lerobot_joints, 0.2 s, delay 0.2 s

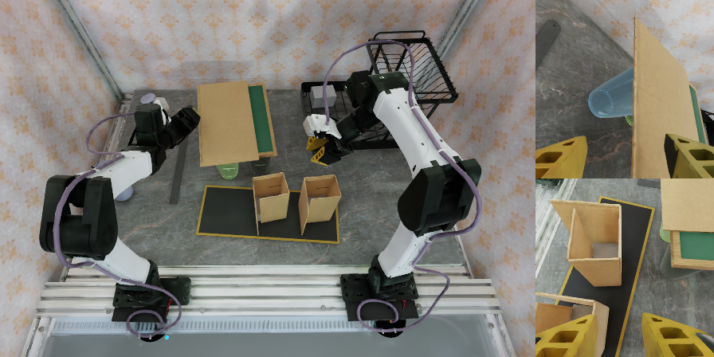R joints 10 101 98 -87 -43 -90, 291 -129 236, -14 68 -72, 98 19 0, 32. L joints -3 93 53 13 15 -47, 463 218 169, 83 -33 -44, 12 -67 73, 55. Camera -131 -2 854, 49 -1 -87, -2 -100 0
{"right_j1.pos": 10.4, "right_j2.pos": 101.0, "right_j3.pos": 97.7, "right_j4.pos": -86.8, "right_j5.pos": -43.5, "right_j6.pos": -90.2, "right_grip.pos": 34, "left_j1.pos": -2.6, "left_j2.pos": 93.1, "left_j3.pos": 52.7, "left_j4.pos": 13.4, "left_j5.pos": 14.7, "left_j6.pos": -47.1, "left_grip.pos": 58}

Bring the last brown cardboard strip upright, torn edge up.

{"right_j1.pos": 10.4, "right_j2.pos": 101.0, "right_j3.pos": 97.7, "right_j4.pos": -86.7, "right_j5.pos": -43.5, "right_j6.pos": -90.2, "right_grip.pos": 35, "left_j1.pos": -0.5, "left_j2.pos": 99.2, "left_j3.pos": 44.2, "left_j4.pos": 40.9, "left_j5.pos": 25.1, "left_j6.pos": -68.1, "left_grip.pos": 59}
